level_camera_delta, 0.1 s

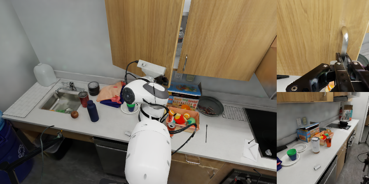R 134 535 722, 51 31 80, 84 0 -54, 9. Camera 1122, 0 67 74, 100 0 0

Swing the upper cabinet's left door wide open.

R455499459500500500491
